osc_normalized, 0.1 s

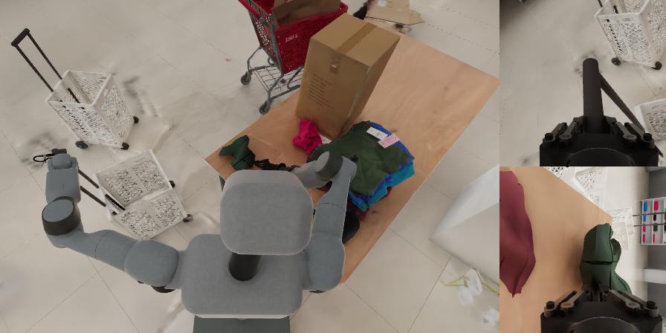R 652 -48 57, 56 69 -46, 29 36 89, 10. L 524 886 180, 42 61 -67, 46 -78 -42, 31. Camera -152 -5 1287, 53 -1 -85, 1 -100 2

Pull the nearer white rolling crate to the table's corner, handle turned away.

[0.000, -0.002, 0.003, 0.006, -0.006, -0.001, 1.00, 0.037, -0.024, -0.003, -0.004, 0.004, -0.030, 1.00]
